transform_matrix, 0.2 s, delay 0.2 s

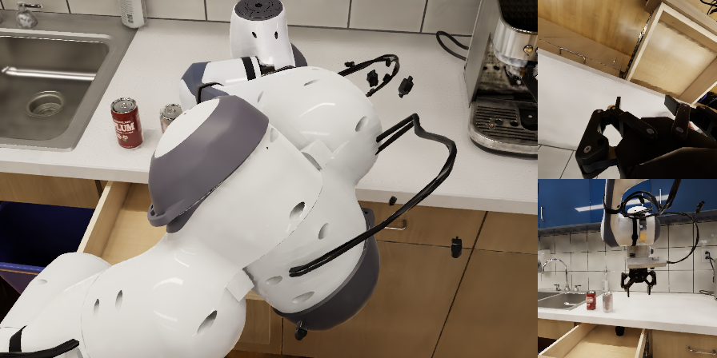R 535 -181 316, 21 3 -98, -36 93 -5, 86. Camera -301 -270 1062, 71 6 -70, 8 -100 0
matrix: -0.908 -0.362 0.213 0.535 -0.364 0.931 0.032 -0.181 -0.210 -0.049 -0.977 0.316; gripper: 0.086

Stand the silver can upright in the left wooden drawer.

matrix: -0.906 -0.398 0.146 0.574 -0.398 0.917 0.029 -0.133 -0.146 -0.031 -0.989 0.326
